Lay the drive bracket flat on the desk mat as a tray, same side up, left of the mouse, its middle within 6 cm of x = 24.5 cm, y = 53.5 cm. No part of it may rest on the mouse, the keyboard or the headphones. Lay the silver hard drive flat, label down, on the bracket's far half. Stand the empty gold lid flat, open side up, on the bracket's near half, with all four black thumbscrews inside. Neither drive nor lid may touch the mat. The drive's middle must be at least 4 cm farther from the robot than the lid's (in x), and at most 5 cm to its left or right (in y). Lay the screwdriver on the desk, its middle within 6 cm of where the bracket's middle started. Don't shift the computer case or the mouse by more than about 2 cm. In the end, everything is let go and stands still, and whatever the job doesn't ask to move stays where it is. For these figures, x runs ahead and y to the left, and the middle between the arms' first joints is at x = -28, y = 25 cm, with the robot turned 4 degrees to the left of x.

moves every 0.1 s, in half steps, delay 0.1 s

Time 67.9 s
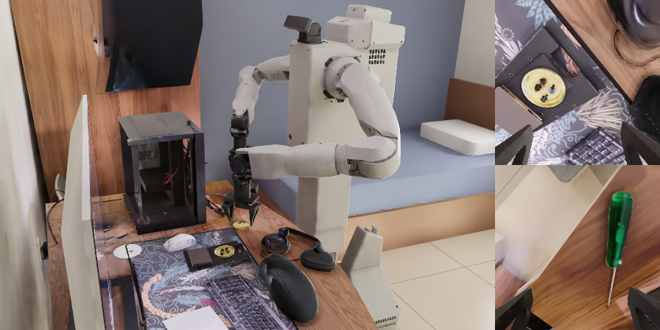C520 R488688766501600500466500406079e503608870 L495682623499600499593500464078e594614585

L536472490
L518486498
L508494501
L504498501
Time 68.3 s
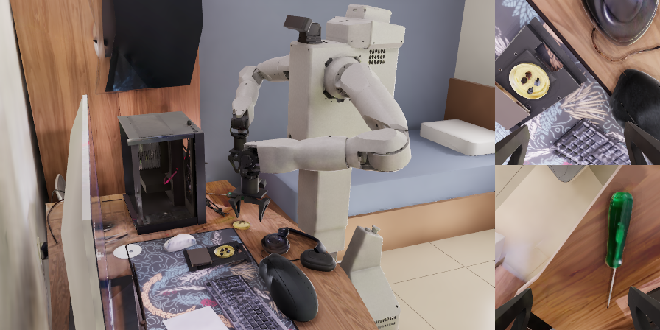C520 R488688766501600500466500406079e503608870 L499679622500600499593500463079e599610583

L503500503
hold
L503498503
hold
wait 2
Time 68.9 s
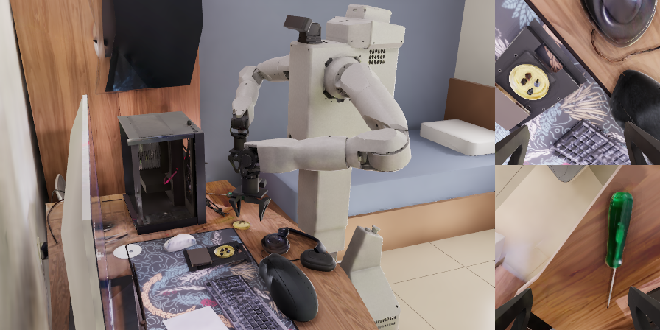C520 R488688766501600500466500406079e503608870 L499679622500600499593500463079e599610583

hold
hold
hold
hold
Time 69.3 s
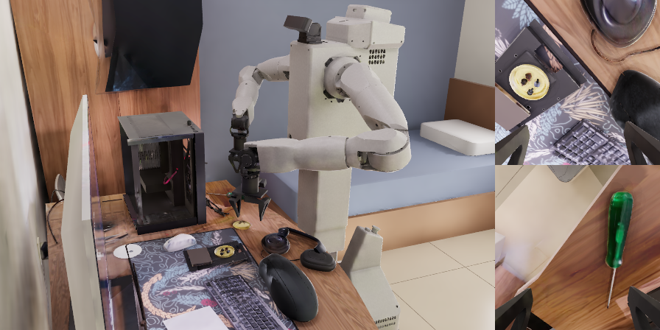C520 R488688766501600500466500406079e503608870 L499679622500600500593500463079e599610583

hold
hold
hold
hold
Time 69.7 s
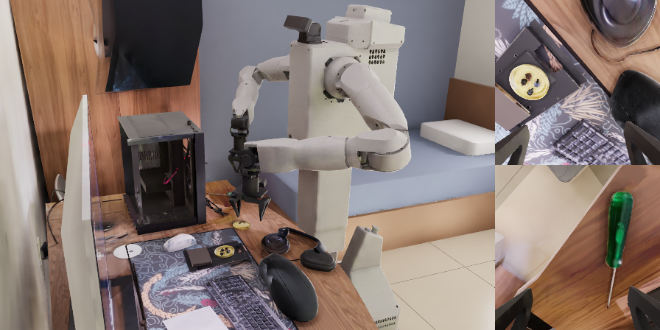C520 R488688766501600500466500406079e503608870 L499679622500600500593500463079e599610583

hold
hold
hold
hold
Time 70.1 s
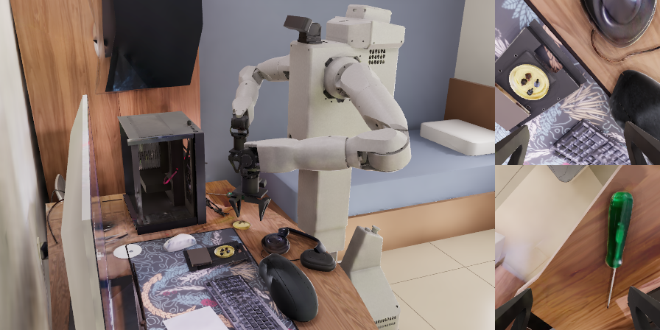C520 R488688766501600500466500406079e503608870 L499679622500600500593500463079e599610583

done
